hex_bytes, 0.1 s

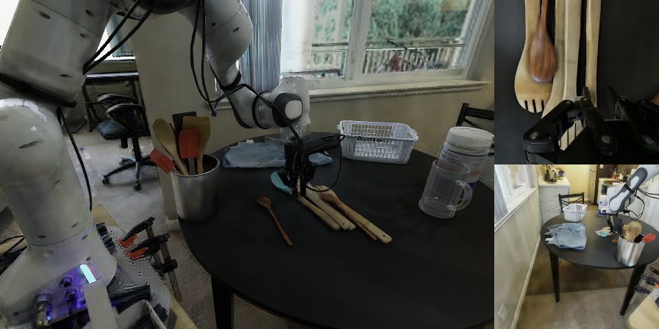R 152 470 717, 9 98 -19, -89 -1 -46, 29. Camera 503, -1 46 89, 100 2 0

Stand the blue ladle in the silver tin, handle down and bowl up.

7FE7F9811800800800ACB
